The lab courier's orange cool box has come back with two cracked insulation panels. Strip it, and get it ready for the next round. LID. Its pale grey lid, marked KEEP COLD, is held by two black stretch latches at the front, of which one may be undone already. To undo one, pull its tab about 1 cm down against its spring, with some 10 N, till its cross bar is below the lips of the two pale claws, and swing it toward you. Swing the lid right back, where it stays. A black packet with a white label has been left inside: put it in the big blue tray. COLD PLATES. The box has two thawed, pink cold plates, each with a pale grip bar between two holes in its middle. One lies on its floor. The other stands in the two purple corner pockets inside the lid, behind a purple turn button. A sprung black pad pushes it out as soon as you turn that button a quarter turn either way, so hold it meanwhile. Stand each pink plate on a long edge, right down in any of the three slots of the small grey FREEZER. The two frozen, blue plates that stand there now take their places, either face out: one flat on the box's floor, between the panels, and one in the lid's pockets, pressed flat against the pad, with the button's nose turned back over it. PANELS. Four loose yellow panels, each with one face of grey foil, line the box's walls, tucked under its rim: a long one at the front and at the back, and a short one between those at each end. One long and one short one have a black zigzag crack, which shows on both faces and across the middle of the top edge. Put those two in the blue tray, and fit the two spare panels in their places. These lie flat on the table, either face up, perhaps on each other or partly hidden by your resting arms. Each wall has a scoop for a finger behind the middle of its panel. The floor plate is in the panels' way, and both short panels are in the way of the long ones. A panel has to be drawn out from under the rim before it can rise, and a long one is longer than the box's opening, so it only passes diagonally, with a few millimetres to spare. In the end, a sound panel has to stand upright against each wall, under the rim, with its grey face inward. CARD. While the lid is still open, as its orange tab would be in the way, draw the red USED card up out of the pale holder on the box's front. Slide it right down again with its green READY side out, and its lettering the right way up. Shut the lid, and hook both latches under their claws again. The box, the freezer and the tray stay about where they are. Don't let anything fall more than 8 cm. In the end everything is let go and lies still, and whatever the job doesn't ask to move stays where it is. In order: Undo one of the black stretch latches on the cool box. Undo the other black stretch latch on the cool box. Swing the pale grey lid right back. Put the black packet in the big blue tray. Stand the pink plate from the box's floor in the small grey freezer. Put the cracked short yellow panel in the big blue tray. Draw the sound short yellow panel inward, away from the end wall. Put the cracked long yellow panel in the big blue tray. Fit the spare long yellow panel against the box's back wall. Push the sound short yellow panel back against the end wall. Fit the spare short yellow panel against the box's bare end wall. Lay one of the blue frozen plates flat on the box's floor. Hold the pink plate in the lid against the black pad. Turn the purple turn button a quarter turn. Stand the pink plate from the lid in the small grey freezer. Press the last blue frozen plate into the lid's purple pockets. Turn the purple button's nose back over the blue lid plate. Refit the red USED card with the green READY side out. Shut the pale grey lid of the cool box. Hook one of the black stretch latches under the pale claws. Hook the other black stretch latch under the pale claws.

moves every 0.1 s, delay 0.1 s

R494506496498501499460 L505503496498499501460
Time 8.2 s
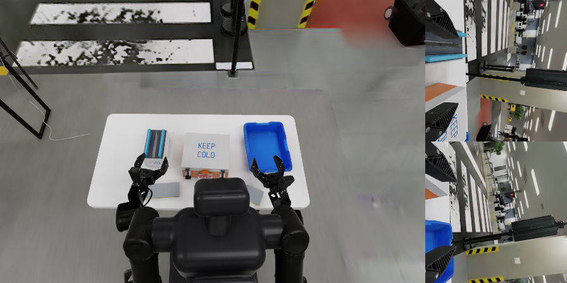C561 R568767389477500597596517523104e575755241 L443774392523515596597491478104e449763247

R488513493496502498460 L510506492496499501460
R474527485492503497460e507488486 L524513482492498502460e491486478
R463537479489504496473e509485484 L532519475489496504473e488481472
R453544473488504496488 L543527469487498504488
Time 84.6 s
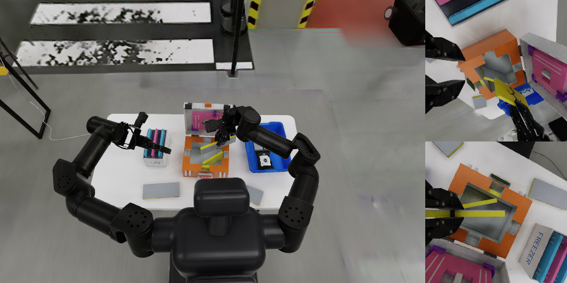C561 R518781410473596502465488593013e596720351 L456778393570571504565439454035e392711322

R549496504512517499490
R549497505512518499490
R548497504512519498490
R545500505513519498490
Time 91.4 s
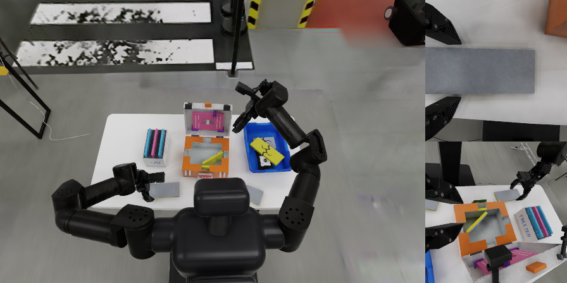C561 R534753412447581475515538591036e596713354 L430835360517598502508500400086e386717305

hold
hold
hold
L501500500500500500460
L500500500500500500460
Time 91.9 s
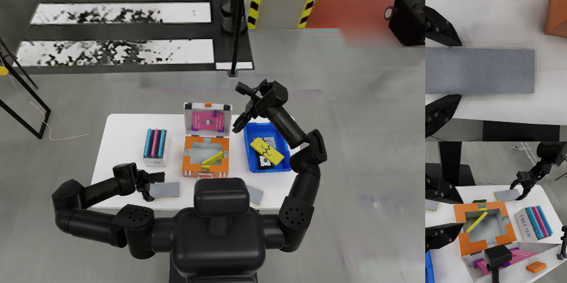C561 R534753412447581475515538591036e596713354 L431835360517598502508500400083e386717305

L500500500500500500460
L500500500500500500460
L500500501500500500460
hold
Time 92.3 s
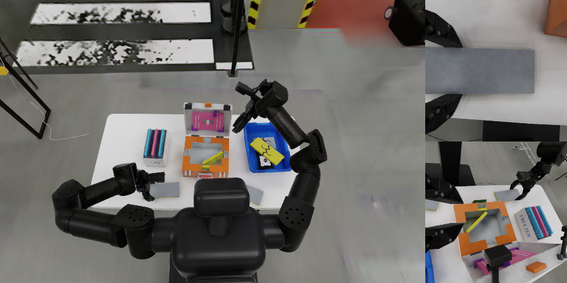C561 R534753412447581475515538591036e595713354 L431835360517598501508500400080e385716304

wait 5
R492503499 L500488500
R484506497 L500476500
R466514494 L504457504504501500490
R453520492e479504507 L508446506507502500490
R442524489e473504508 L521451511514504500490
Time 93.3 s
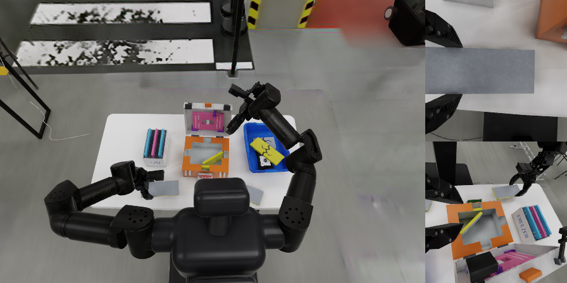C561 R524757410447581475516538591036e590715355 L431823360517598503507502400080e384712301

R443524491 L530460514521506500490
R447522490 L536467511522507500490
R454521491 L535470512522507500490
R470514496 L537474514522508500490
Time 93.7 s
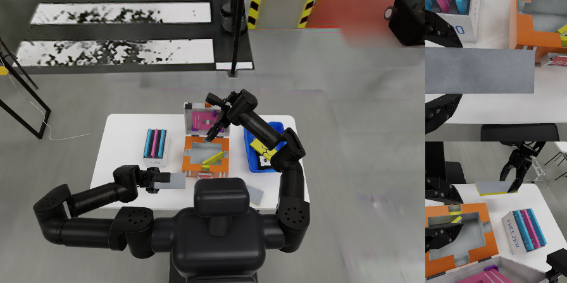C561 R501767406448581475515538591036e578718358 L443807367517593532499532405080e382708296

R481508497e489498502 L535476516522507501490
R494504501e498495502 L535479521521507500490
L536481525521508500490
L532484531521507501490
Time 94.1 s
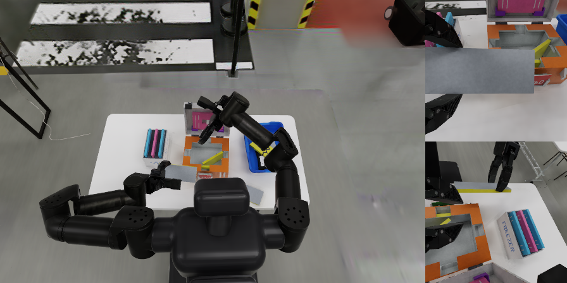C561 R494769405447581475515538591036e572718358 L456796377521578559490562422080e383712298

L533487533520506500490e512528518
L529489537520506500490e514529517
L528490538519506500490
L525490535517505501490
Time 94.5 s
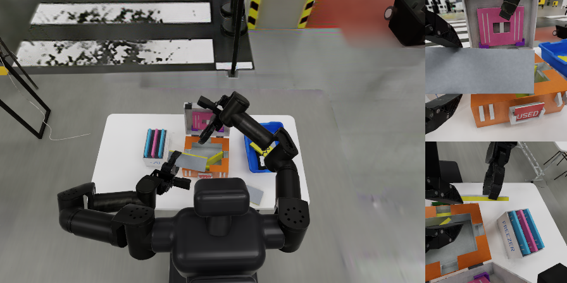C561 R494770405447581475515538591036e572718358 L469790393527556578483583447080e388722306

L523491530515505501490
L515494521510503500490
Re503494502 L509496513506502500490
Re503494502 L505496506503501500490
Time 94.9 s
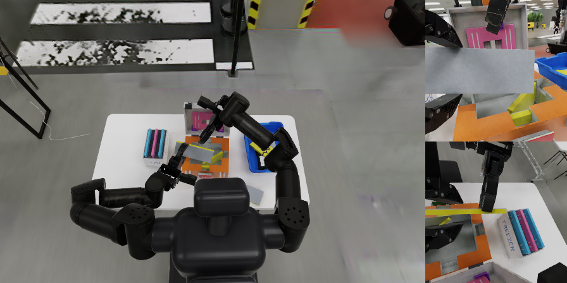C561 R494770405447581475515538591036e572718358 L477787404531541586480591463080e393728313

R502499502 L502498502
L501498500
R498500498 L500498500
R498500498 L501498500
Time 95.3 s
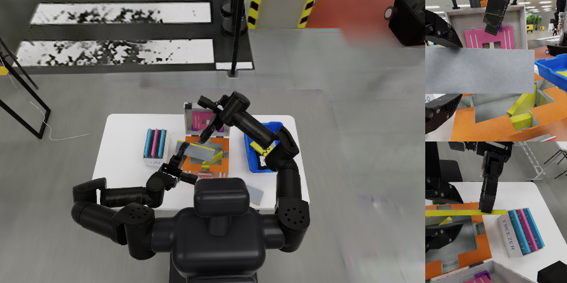C561 R494769406448582475515537591036e573717359 L477787405531540586479591465080e394728313

L501498500
hold
hold
hold
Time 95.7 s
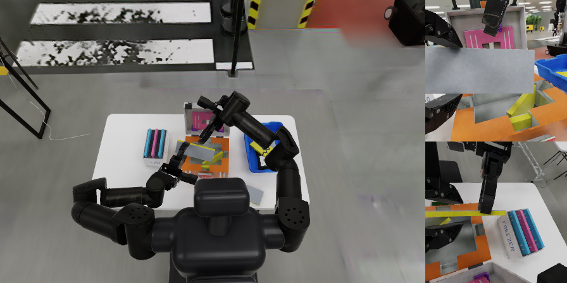C561 R494770405447581475515538591036e573717359 L478786405531540586480591465080e394728313

hold
R496507498
R491513496500499500500
R486518493
R486521493
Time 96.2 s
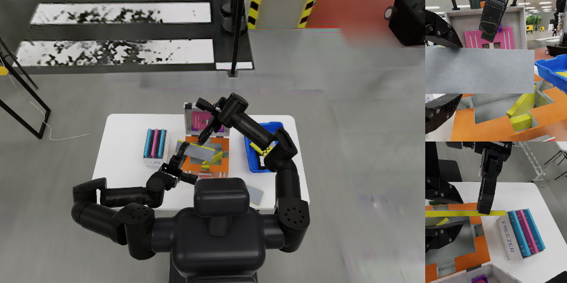C561 R491773404448581475515537592036e571719358 L478786405531540586480591465080e394728313

R488519493
R490515495
R495507498500499501464
R499502499500499501464e501497501
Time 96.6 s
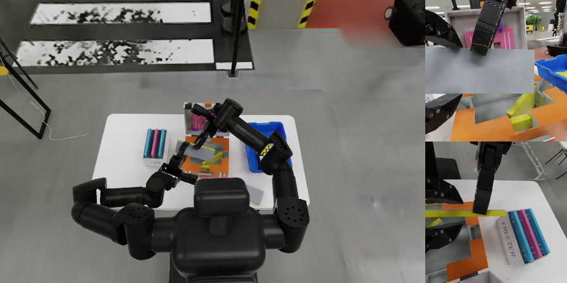C561 R487779402448581475514537592031e568722357 L478786405531540586480591465080e394728313

R500500500500500500475
R501500501500500499488
R500501501500500500488
R500501500500500500488
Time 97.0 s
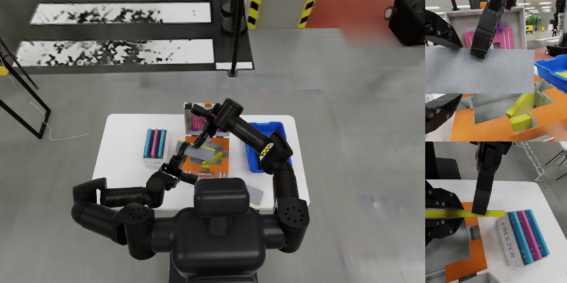C561 R487780402448581474513538592013e569721358 L478786405531540586480592465080e394728313

hold
hold
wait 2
L500500500500500500521
L500500500500500500521
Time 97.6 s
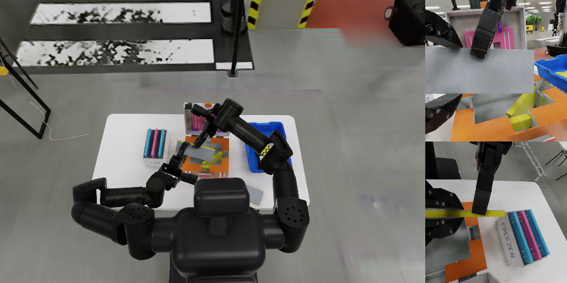C561 R487780402448581474513538592013e569721358 L478786405531540586480592465080e394728313

L500500500500500500519
L500501500500500500509
hold
hold
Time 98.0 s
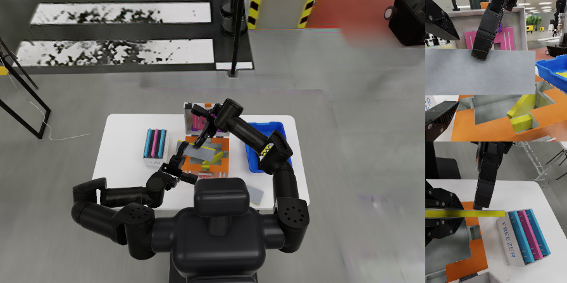C561 R487780402448581475514537592013e569721358 L478786405531540586480592465101e393728313

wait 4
L496495488
L492490477
R502499501502497500490 L479488468
R504500501504493499490 L468486465
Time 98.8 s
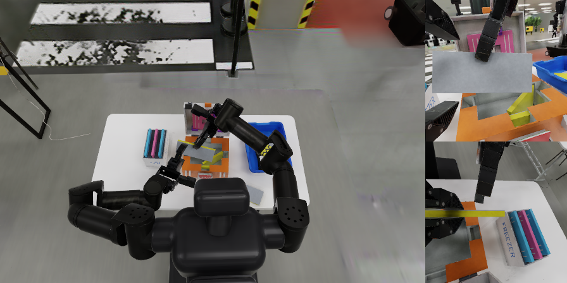C561 R487780402448581474513537592013e569721358 L475783399532539586480592466101e390725309

R510501503508485497490 L456492479
R513501504512479496490 L450497493
R517501506515476495490 L458498502
R518501505515474494490 L472498503
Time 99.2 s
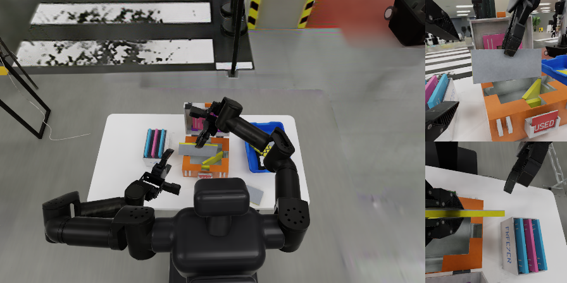C561 R490779403457586474490524597013e571718359 L459780391532540586480592465101e382712294

R518501505515474494490 L489499501
R518501506516474495490 L494499502
R515506505513478496490
R512511503509482497490
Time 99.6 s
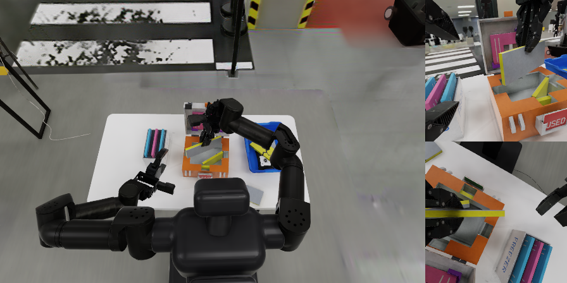C561 R498780406473595482451503587013e576714359 L454780392531540586480592465101e381709291

R507517501505490498490
R505520502502498498490
R502514501
R501505500
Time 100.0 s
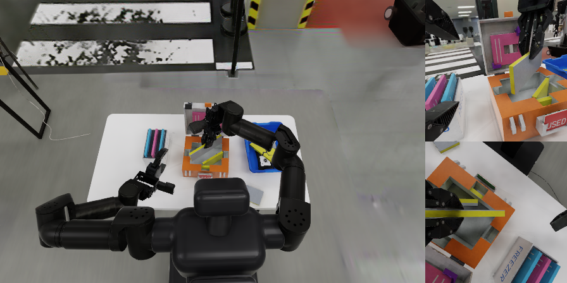C561 R499786406477596484444500583013e577715359 L454780392531540586480592465101e381709291

hold
hold
R501501502
R501501502
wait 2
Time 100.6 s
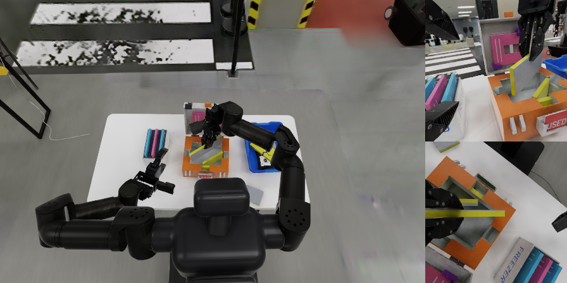C561 R499786406477596484444500583013e577715359 L454780392531540586480592465101e381709291

hold
R501503500
R501506499
R501509498
R501510498500500501490
R498507497
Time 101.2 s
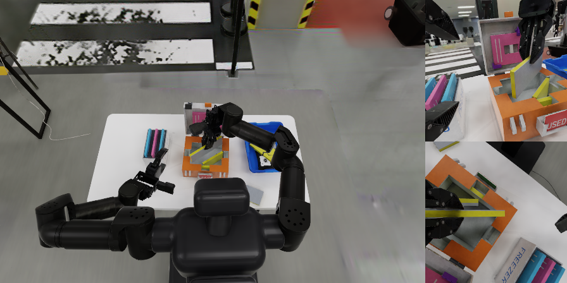C561 R500789406477596485444500583013e577717358 L454780392531540586480592465101e381709291

R495504494
R495508496499499501490
R499514498499499502490
R504521501498500503490
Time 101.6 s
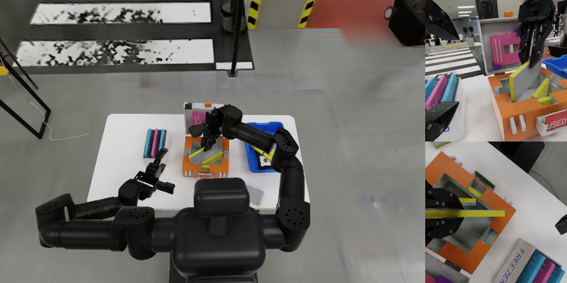C561 R499793405475596484444499583013e576719358 L454780392531540586480592465101e381709291

R505525502497500503490
R504530502497501503490
R501532501498501502490
R501528499
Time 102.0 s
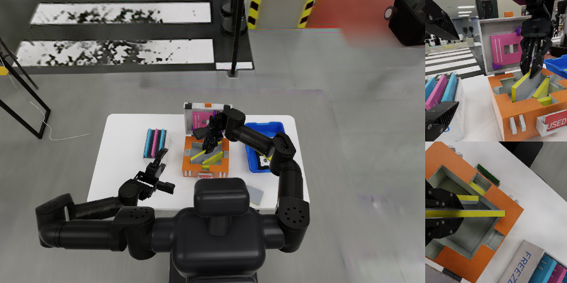C561 R500804406471594482444499583013e575724356 L454780392531540586480592465101e381709291

R500523499
R499518500
R500515500
R500508500
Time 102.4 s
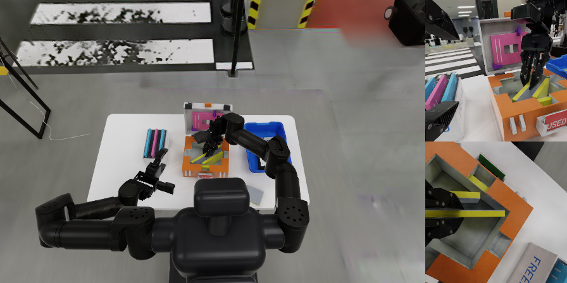C561 R500812406471594481444499583013e572727355 L454780392531540586480592465101e381709291

R500502500
hold
hold
R499501501500502500490
R499501503500505500490
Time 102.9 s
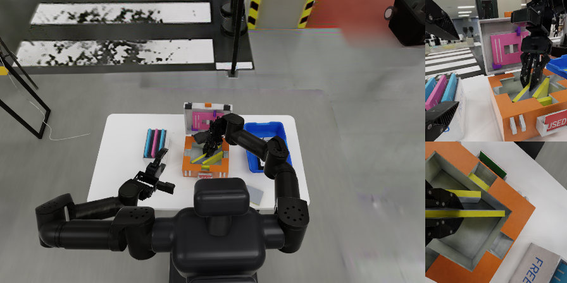C561 R500813406471594482445500584013e571727355 L454780392531540586480592465101e381709291

R500500505500508500490
R500500506500510500490
R500500506499510500490
R499500506499510501490
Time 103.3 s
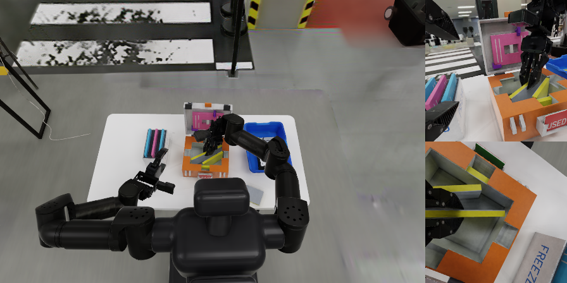C561 R501813409469594485456500590013e572727355 L454780392531540586480592465101e381709291

R499500506500511501490
R500501506500511500490
R499501505499510500490
R498500505499510500490
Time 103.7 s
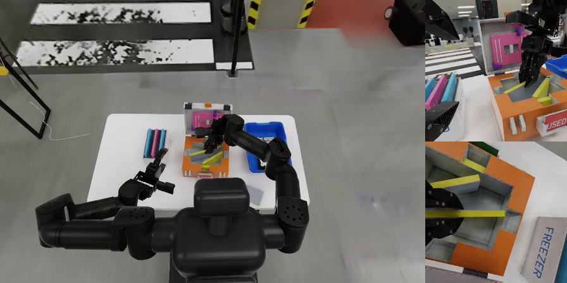C561 R501813412467594490471499596013e572728355 L454780392531540586480592465101e381709291

R499500505500510500490
R499500506500510500490
R499500506500510501490
R499500506499510501490
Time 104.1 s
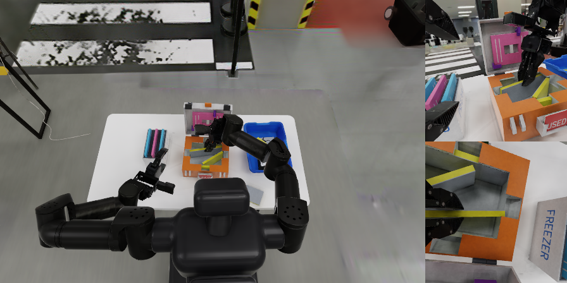C561 R500813415466594496485499599013e571729354 L454780392531540586480592465101e381709291

R500500507499509500490
R501501508500508500490
R501500509500508500490
R501500509500508500490
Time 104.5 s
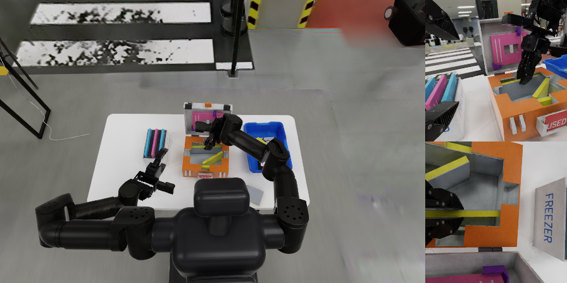C561 R500812419466594500498499600013e570729354 L454780392531540586480592465101e381709291

R501500511501505500490
R501500512
R501500514
R501500513
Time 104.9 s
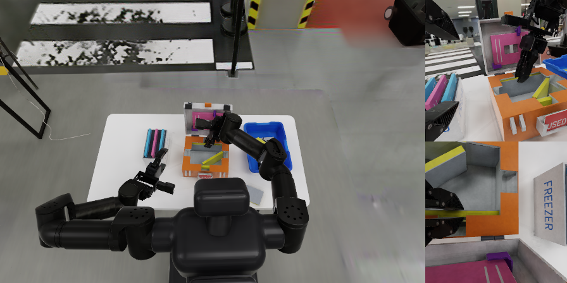C561 R500813423465594502504499600013e567729354 L454780392531540586480592465101e381709291

R502500508
R502500504
R502500504
R502500504
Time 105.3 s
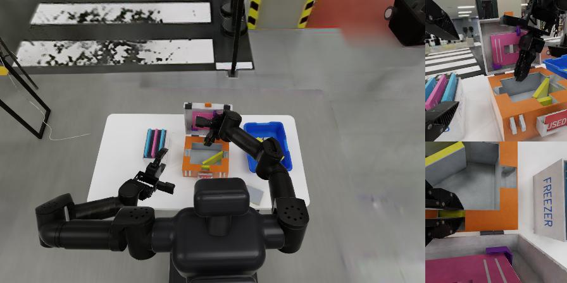C561 R500813425465594501504500600013e563728355 L454780392531540586480592465101e381709291

R502500504
R502500504
R502500504
R502500504
R502500504
R502500504
R502500504
R502500504
R502500504
R502500502501501500514
R502500500501501500513
R502500499501500499511
R502500499501500499506
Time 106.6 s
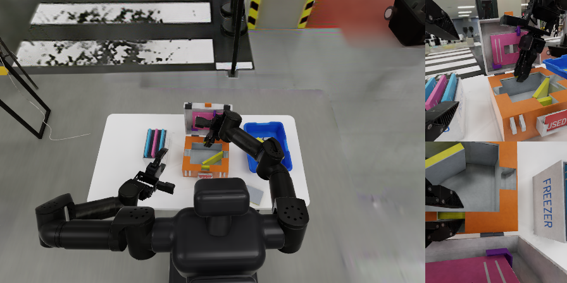C561 R500813424465594501504500600021e564728355 L454780392531540586480592465101e381709291

R501497502
R500493504
R500487504
R500484503
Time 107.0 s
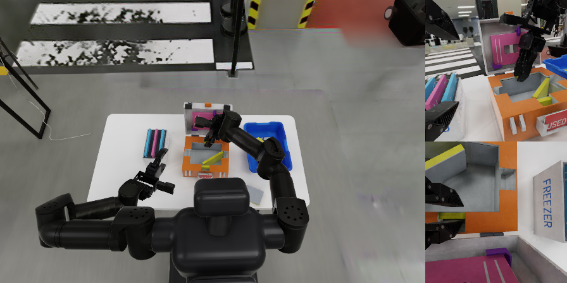C561 R500810424466594502504499600025e567727355 L454780392531540586480592465101e381709291

R499481487
R498478473
R498479467501492497500
R501480467502485494500
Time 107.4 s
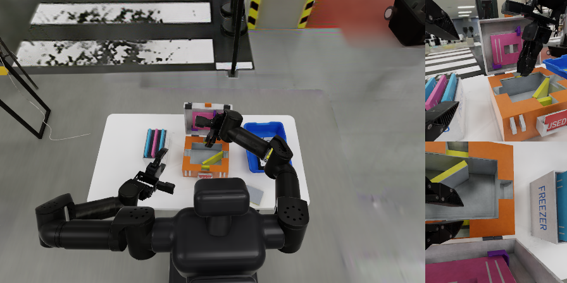C561 R501804418467595502503499600026e573726356 L454780392531540586480592465101e381709291

R508482473504478489500e514476507
R513485478504473485500e508470510
R514486481504472484500
R515487482504473485500
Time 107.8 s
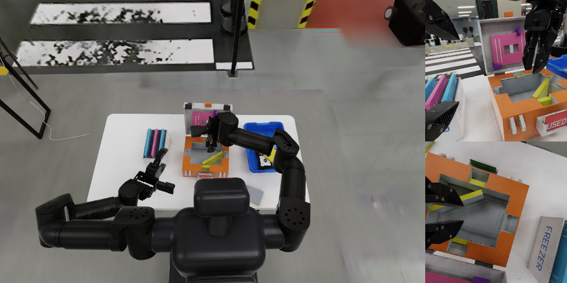C561 R505797407484599498470497595026e578718358 L454780392531540586480592465101e381709291

R512501486503479489500
R509514489503485491500
R506522492501492495500
R501522495499497499500
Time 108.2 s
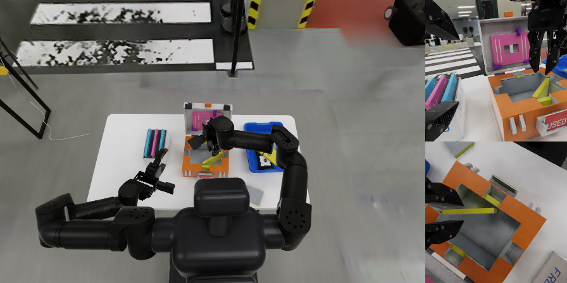C561 R509798402499600501446499584026e578713359 L454780392531540586480592465101e381709291

R502514499
R501505499
hold
hold
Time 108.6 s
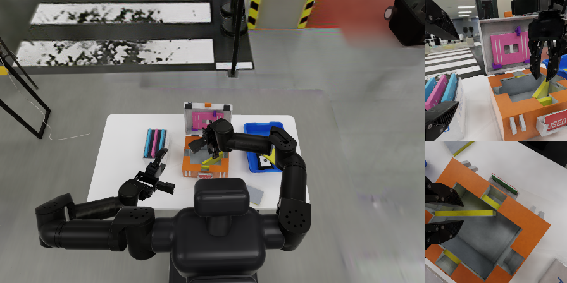C561 R510803402500600500445500583026e578715359 L454780392531540586480592465101e381709291

R499505499
R499510499
R500516498
R500519499500499499500
R500520499
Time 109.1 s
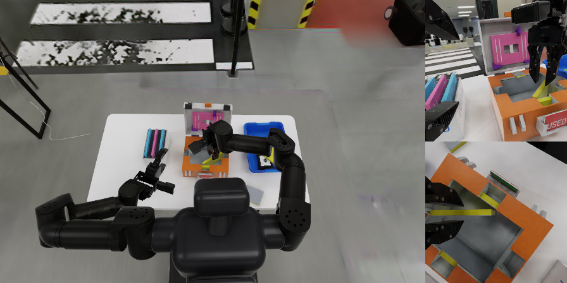C561 R509807402499600500444500583026e577717358 L454780392531540586480592465101e381709291

R500519498
R501511499500500500475
R501504499500500500475
R500500500500500500484
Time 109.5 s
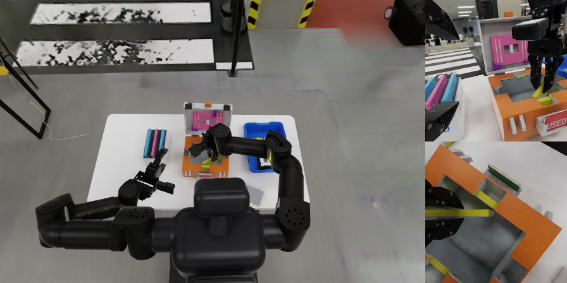C561 R509813402500600500444500583015e575720358 L454780392531540586480592465101e381709291

R500500499500500500488
R500500499500500500488
R500500500500500500488
hold
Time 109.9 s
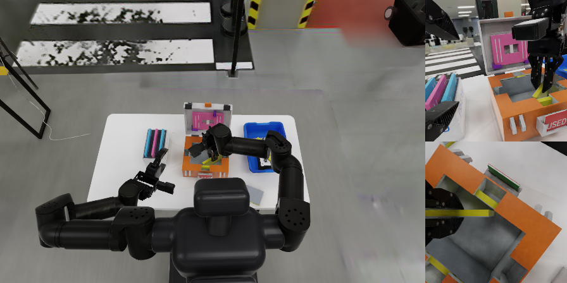C561 R509813402500600500444500583013e575719358 L454780392531540586480592465101e381709291

hold
R501499501500496500490
R502498502500492500490
R505498505500488500490
R505498507500486500490
R506499507500486499490
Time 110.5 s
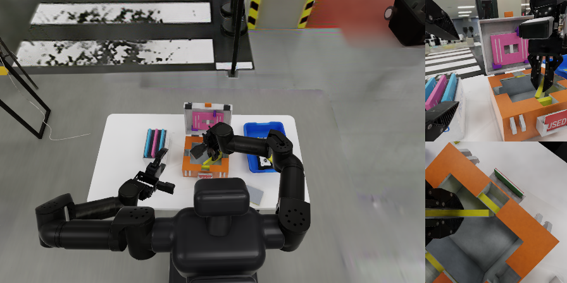C561 R510812403499600500430499572013e576718358 L454780392531540586480592465101e381709291

R506499507500486499490
R506499507500486500490e501501500
R505499507500486500490e500501500
R504500504499486500490
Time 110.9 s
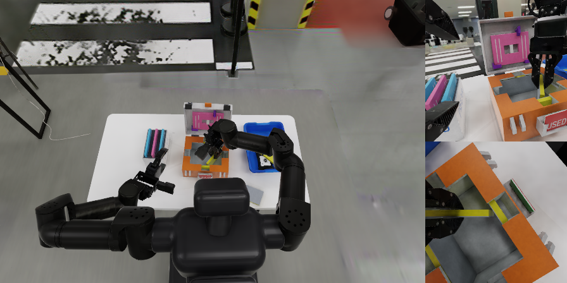C561 R512812405499600500418500557013e577717358 L454780392531540586480592465101e381709291

R504499503500486500490
R505499503501486500490
R506499503501485500490
R506499503500485499490
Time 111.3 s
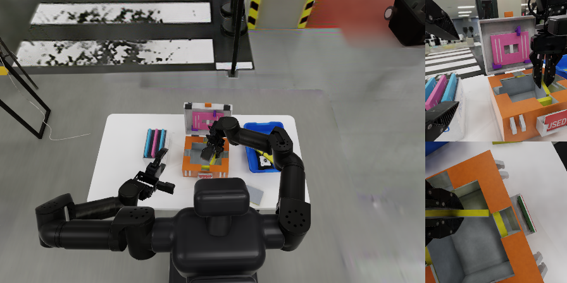C561 R513812405499600500407499537013e576716359 L454780392531540586480592465101e381709291

R505499503500486499490
R504499503500488500490
R506499503500489500490
R507500502501491500490e500502499
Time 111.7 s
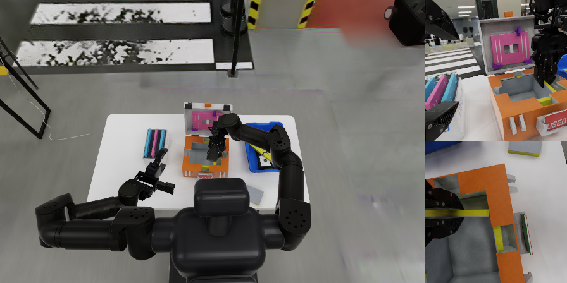C561 R516812406499600499401500515013e574715359 L454780392531540586480592465101e381709291

R509500502501492499490e502503499
R509501501500493499490
R508501501500494500490
R510500501500497500490
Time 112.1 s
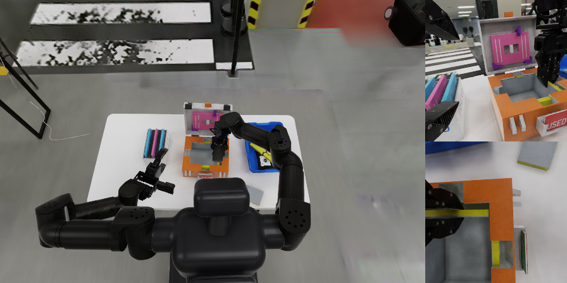C561 R518813406500600500400500505013e575715359 L454780392531540586480592465101e381709291

R514500501
R515500501
R514500501
R509500501
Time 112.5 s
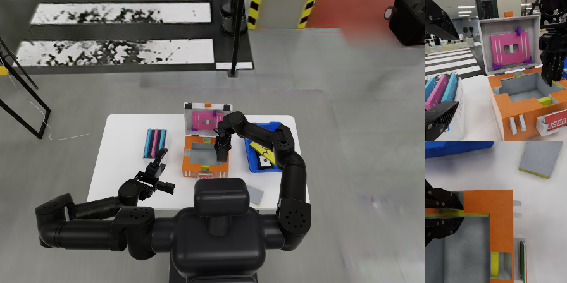C561 R523813406500600499400500504013e578714359 L454780392531540586480592465101e381709291

R504500501
R502500501
R502500501
R502500501
R502500501
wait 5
R500500501500500499514
R499500501500500499513
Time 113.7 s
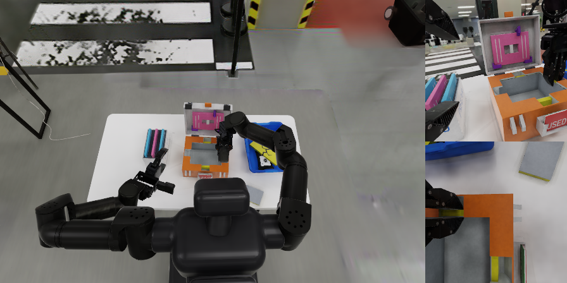C561 R524813406501600500400501504015e578714359 L454780392531540586480592465101e381709291

R497500501500500500511
R495500499500500500505
R495497500
R495494501
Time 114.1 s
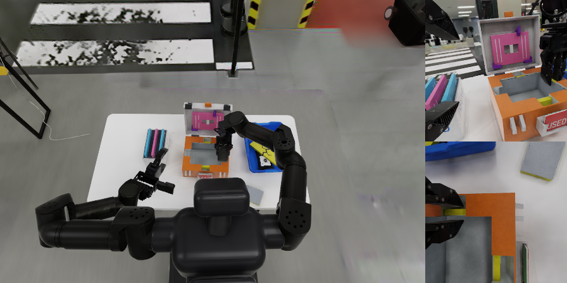C561 R524812407501600500400501504025e578714359 L454780392531540586480592465101e381709291

R495489500
R493485498
R492472497
R492462496
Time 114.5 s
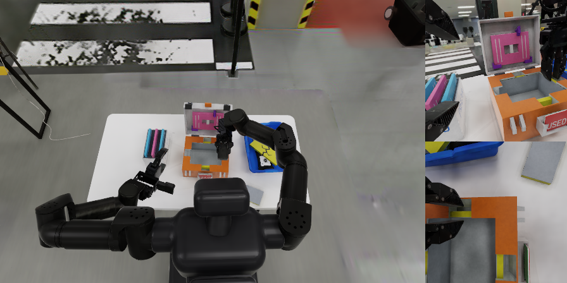C561 R525807407503600500400503504026e579712359 L454780392531540586480592465101e381709291

R496463494499496503500
R500469489499493502500e515492498
R512488477497487500540e520499495
R518505465496480501540
